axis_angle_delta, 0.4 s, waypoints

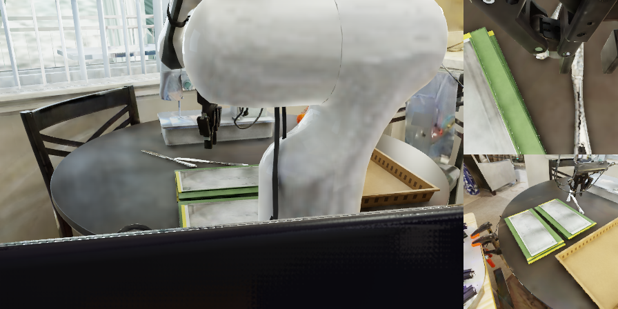R 705 37 64, 1 0 -100, 91 -41 1, 31. Camera -407 143 433, 93 -14 -34, -15 -99 0

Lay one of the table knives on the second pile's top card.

position: 0.2 0.0 -5.1; rotation: -0.16 0.97 0.21 1.1; gripper: 3.2
